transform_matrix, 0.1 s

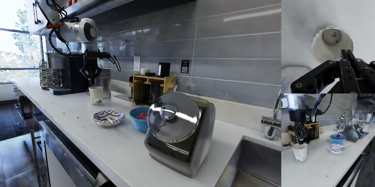R 612 219 147, 2 -1 -100, -94 35 -2, 6. Camera -6 -442 280, 86 46 -22, 48 -88 3
matrix: -0.351 -0.936 0.023 0.612 -0.937 0.350 -0.008 0.219 0.000 -0.024 -1.000 0.147; gripper: 0.006

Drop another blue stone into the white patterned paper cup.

matrix: -0.326 -0.945 -0.001 0.625 -0.945 0.326 0.001 0.216 -0.001 0.002 -1.000 0.141; gripper: 0.000
